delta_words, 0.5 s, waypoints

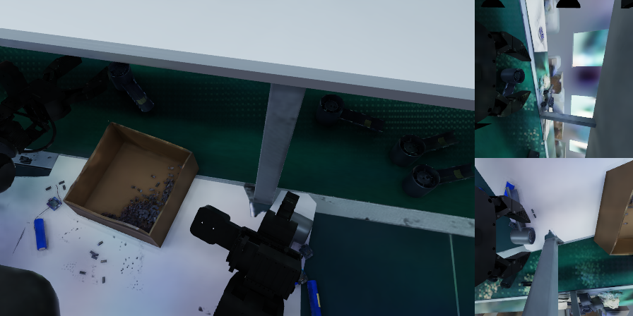R 89 698 206, 21 87 45, 39 -49 77, 82. L -342 641 579, 47 18 86, 88 0 -48, 82. Camera 770, 0 89 45, 100 0 0

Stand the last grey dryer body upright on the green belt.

R right 12 down 40 away 14 tipaway 0 L right 0 tipaway 0 close 1
